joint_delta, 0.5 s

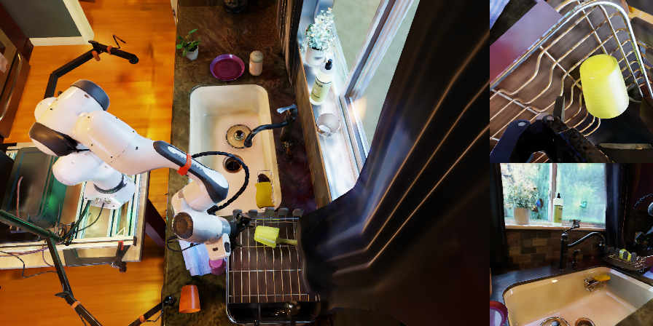R joints -40 5 10 -130 46 152 -31, 552 -269 167, 51 13 -85, 51 75 42, 77. Camera 522 -549 1284, 3 45 -89, 100 -3 2

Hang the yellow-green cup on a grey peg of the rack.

R483502525473734527202499
